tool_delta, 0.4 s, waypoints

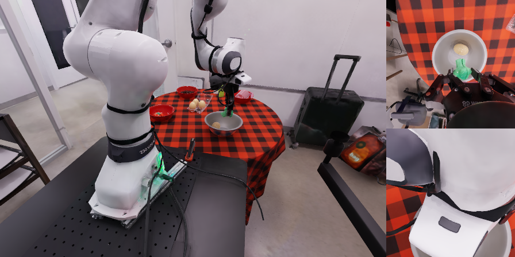R 180 436 832, 1 100 1, 7 -1 100, 53. Camera 557, 0 54 84, 100 0 0

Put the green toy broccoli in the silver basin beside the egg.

R494496499502501498461
